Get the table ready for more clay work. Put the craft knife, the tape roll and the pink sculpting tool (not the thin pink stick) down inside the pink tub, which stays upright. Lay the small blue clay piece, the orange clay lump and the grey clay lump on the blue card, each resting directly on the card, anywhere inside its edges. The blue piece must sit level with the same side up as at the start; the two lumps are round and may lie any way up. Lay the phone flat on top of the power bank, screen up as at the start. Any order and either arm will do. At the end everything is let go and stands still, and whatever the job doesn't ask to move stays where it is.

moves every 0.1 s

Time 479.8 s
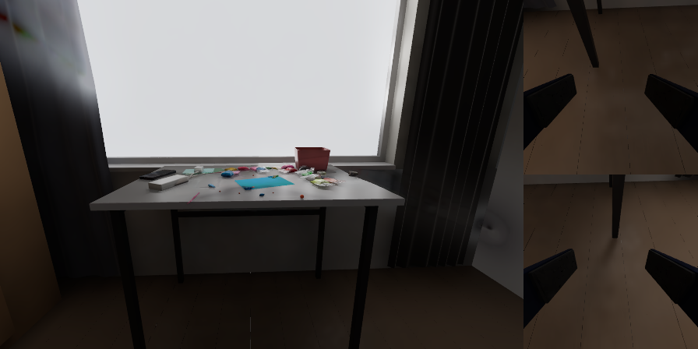C514 R595689370498568574600501501086e599638242 L399691367496568573600502504086e398638239 E500513

R497498503500499500500e501500503 B500500502
R489494507499495501500e504499509 L498503497
R476484515499490502500e508498519 L497503497
R464474522500485502500e512495529 L498502498
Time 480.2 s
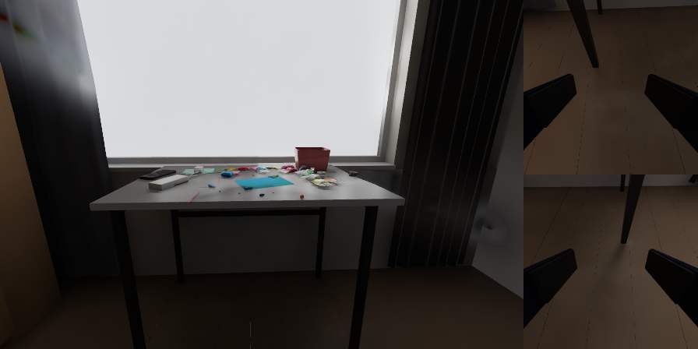C514 R587683376489567573599503513086e602637249 L399691367496568573600502504086e398638239 E500513

R454464525500480502500e516492538 L499501498
R448455522500476502500e518487545
R445446517501471500500e522481550
R446440508501467498500e525474553
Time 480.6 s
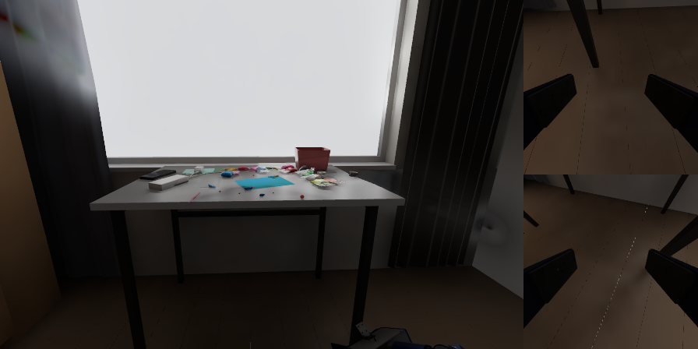C514 R563662384460567563586504551086e610630268 L399691367496568573600502504086e398638239 E500513

R452435496502464496500e526466554
R461433484503462494500e527459552
R473433473503462492500e528452548
R486434464503462490500e528446543
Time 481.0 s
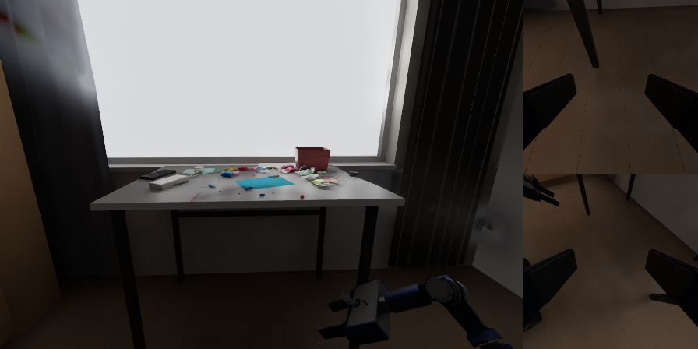C514 R547633375438570535544494590086e622612290 L399691367496568573600502504086e398638239 E500513

R499435459504463491500e526443536
R511438454504464491500e526442528
R521443450503466490500e524443520
R528446449502469491500e522445512
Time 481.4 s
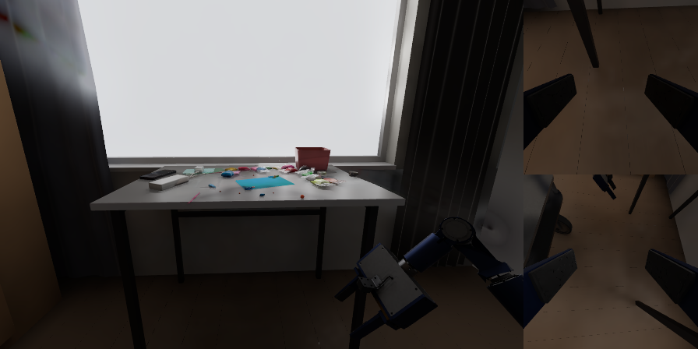C514 R553608353439579504490487599086e632587301 L399691367496568573600502504086e398638239 E500513

R533450452502472493500e521449506
R534455456502475494500e519455501
R532461461502479495500e515461498
R527469468501483497500e512470496
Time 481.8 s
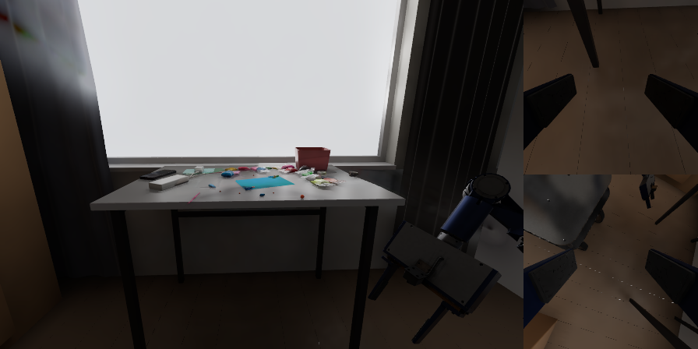C514 R566590335447584486455486588086e640569302 L399691367496568573600502504086e398638239 E500513

R520478477500488498500e508479496
R512487487500494499500e504488498
R504496496e501497499
hold
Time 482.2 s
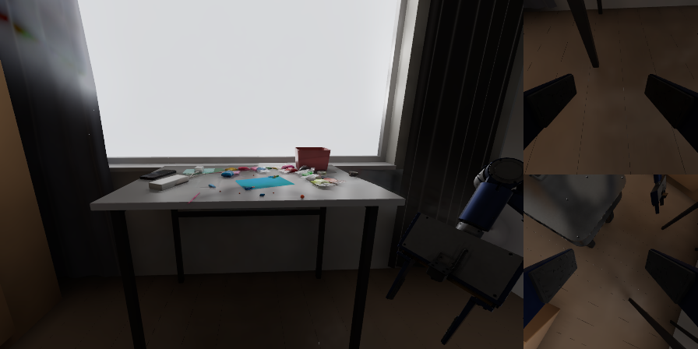C514 R571584331450585483448486585086e642564301 L399691367496568573600502504086e398638239 E500513

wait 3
L499499502e499500503
L495495508499499500500e495499510
L488488515498499499500e488498519
L483480522498499499500e483495528
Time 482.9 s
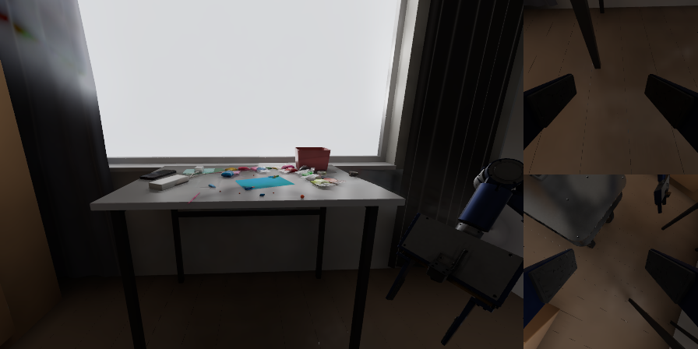C514 R571585331450585483448487584086e642564301 L395688371496570571600501505086e395637245 E500513

L478472527497498499500e477492536
L475464530496498499500e473487543
L471455531495498499500e469480548
L469446529495499499500e467474550
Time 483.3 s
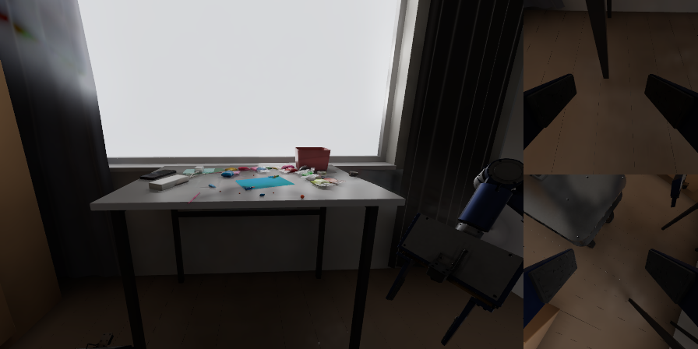C514 R571585331450585483448487584086e642564301 L384672383495575566600500507086e383630262 E500513

L467435526494499499500e465465551
L466426520494499499500e463457550
L467419511494500499500e463451544
L468412502494501499500e464444539
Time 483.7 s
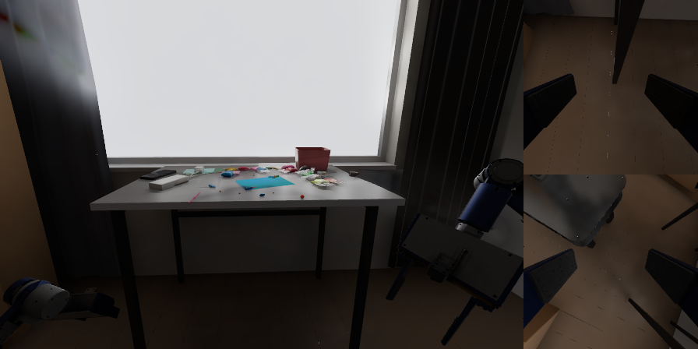C514 R571585330450585483448487584086e642564301 L371641388497582557600499508086e367612281 E500513

L469410491494501499500e465440531
L471409479494502498500e466437523
L472410468494502499500e468436514
L473412458494503500500e470436506
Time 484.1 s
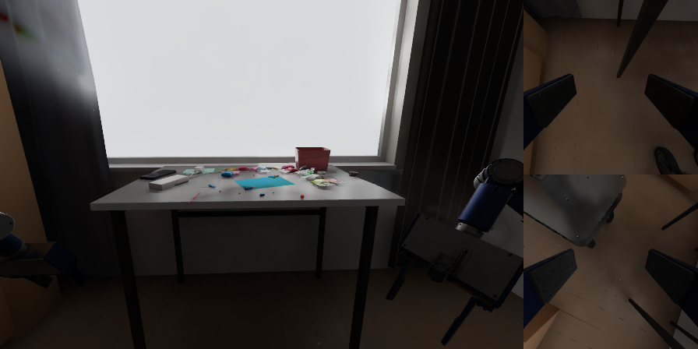C514 R571585330450585483448487584086e642564301 L358603377500587548600498505086e353586290 E500513

L476418450494503500500e473440498
L480427446495503500500e477446491
L481436445496504500500e480453486
L483446446497504500500e482460483
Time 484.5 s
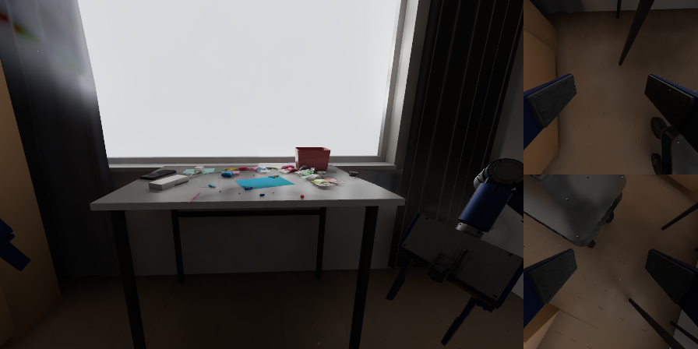C514 R571585330450585483448487584086e642564301 L350574354502591541600498499086e344564286 E500513

L486457452498503501500e486468483
L489468459498502501500e490476485
L492477469499502500500e493482488
L495487482e496490493
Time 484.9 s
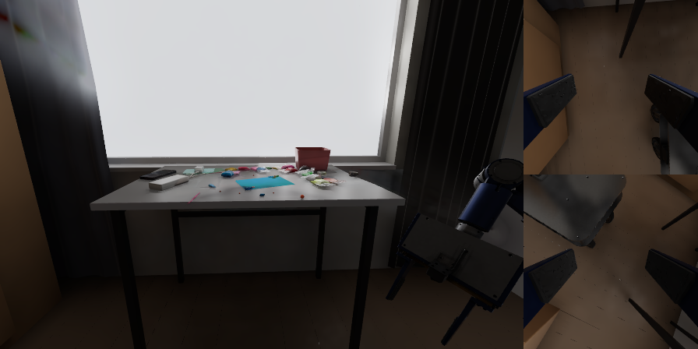C514 R571585331450585483448487584086e642564301 L346562338503592539600499496086e339555281 E500513

L498495493e498496497
hold
hold
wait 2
R500494500 L500494501
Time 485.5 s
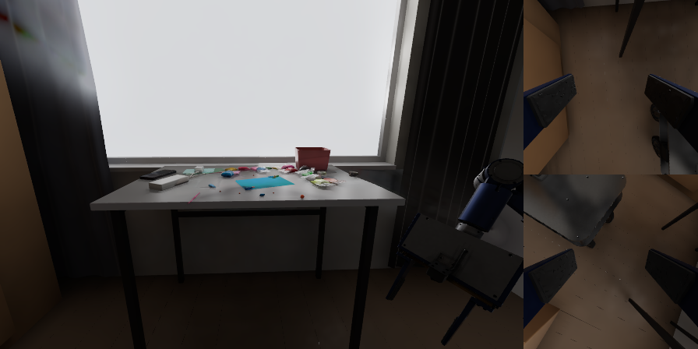C514 R571585330450585482448487584086e642564301 L345561337503592539600499496086e339553280 E500513

R500488500 L500489502499500500500
R500486500 L501487502
R499486500 L501487503499500501500
R499486500 L501487503e503486505
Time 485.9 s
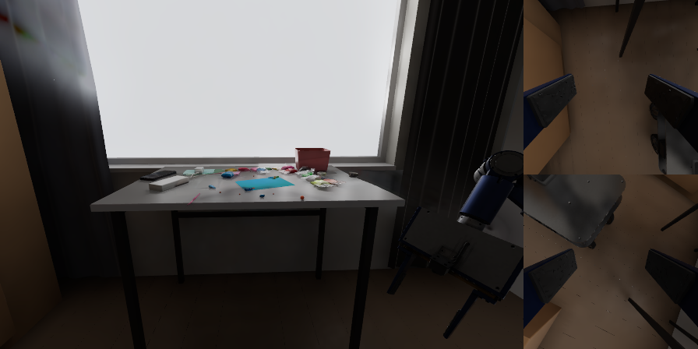C514 R569582333450585482448487584086e638563304 L343559341502593537600499496086e338551285 E500513

R500484500 L501486503
R500485500 L501487503
R500490500 L501491501499500500500
R500489500 L501491501
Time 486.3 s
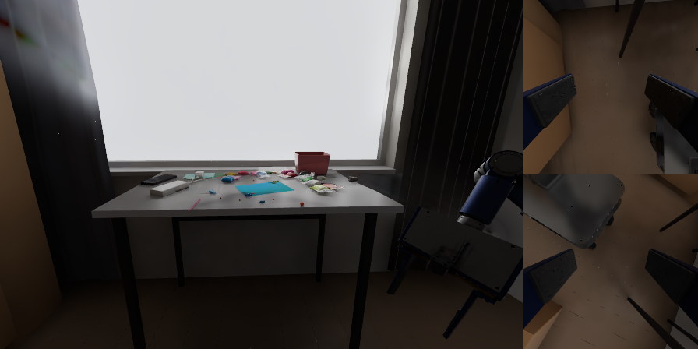C513 R572585332450585482448487584086e642565304 L347562340502593537600499496086e342554284 E500513

R500487500 L501488503e503488505
R500485500 L500486503499500500500e503485504
R500485500 L501486502
R500485500 L501486502
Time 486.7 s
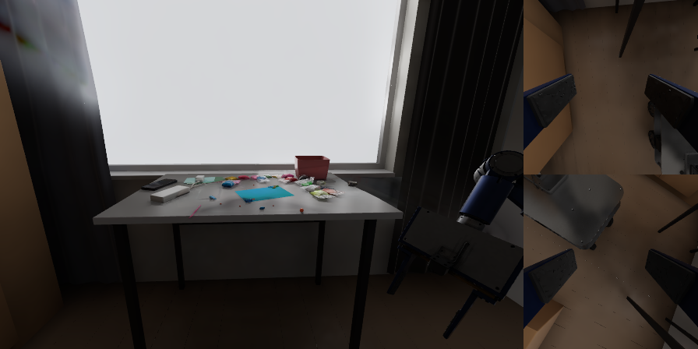C513 R571585330450585482448487584086e641566302 L347563340502593536600499496086e343555285 E500513

R500485500 L501487503499499500500
R500484500 L501487503
R500489500 L500490502
R500490500 L500490502
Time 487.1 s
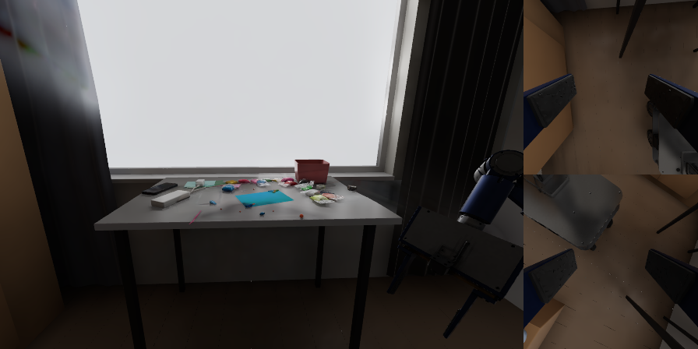C513 R573583330450585483449487585086e642563301 L348561343502594535600500496086e345552289 E500513

R500487500 L502489503499500500500
R500485500 L501487503
R500485500 L501486502499500500500e497481496
R500485500 L501486502e497480496
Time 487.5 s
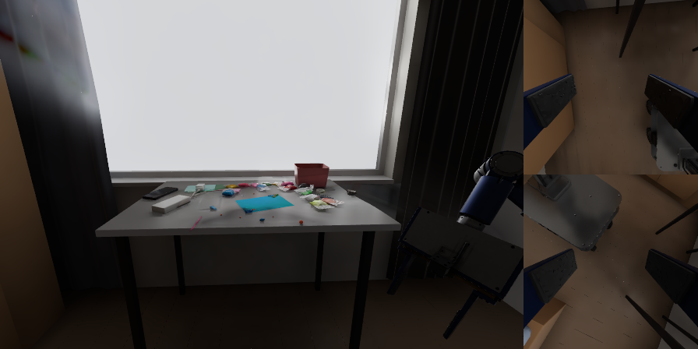C515 R571591328450585483449487585086e640572299 L347571341502594533600500496086e343562286 E500513

R500484500 L500486502
R500485500 L501487503499500500500
R500490500 L501491502
R500489500 L500490502
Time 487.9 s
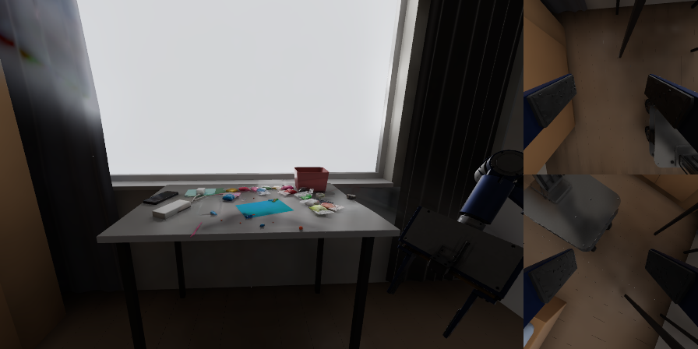C514 R569586329450585483449487585086e639567299 L345566344502595533600500496086e342556289 E500513

R500487500 L501489502499500500500
R500485500 L501486502
R500485500 L501486503499500500500
R500485500 L501487503
